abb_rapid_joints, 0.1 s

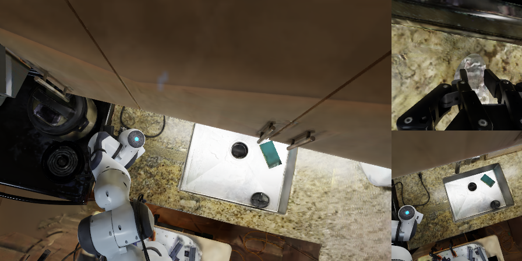R joints 17 20 9 -132 52 156 58, 477 275 179, 1 42 -91, 99 15 8, 24. Camera 329 -133 1761, 17 4 -98, 22 -98 0
MoveAbsJ [17.1,20.2,9.4,-132.3,52.3,156.1,58.5], vmax, fine, tool0;
g_MoveTo 24.4;

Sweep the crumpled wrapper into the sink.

MoveAbsJ [17.3,19.3,8.8,-134.5,57.0,160.8,64.8], vmax, fine, tool0;
g_MoveTo 25.1;
